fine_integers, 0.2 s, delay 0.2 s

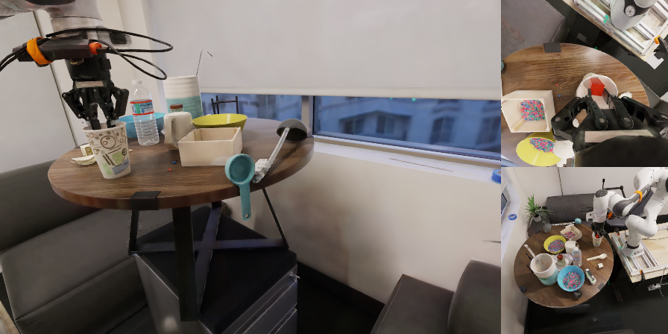R 354 6 101, 0 0 -100, -53 85 0, 32. Camera 95 -598 223, 73 57 -37, 60 -80 -6
35430,628,10135,8690,-30168,-29,3173

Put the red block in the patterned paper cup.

35802,674,9956,8609,-30200,-26,3
